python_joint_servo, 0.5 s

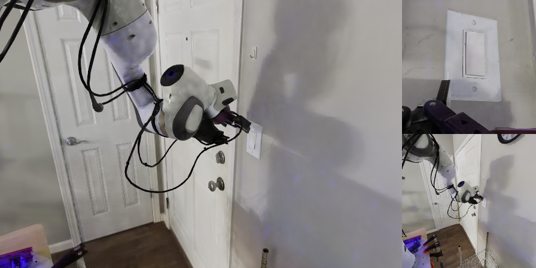R joints 7 24 1 -126 -4 205 4, 727 114 244, 81 13 -58, -16 99 1, 87. Camera 141 -479 525, 55 76 -35, 81 -59 -1
arm.servo_j([0.119, 0.422, 0.019, -2.196, -0.076, 3.574, 0.074])
arm.gripper.move(0.087)

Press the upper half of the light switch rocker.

arm.servo_j([0.117, 0.421, 0.025, -2.197, -0.068, 3.573, 0.057])
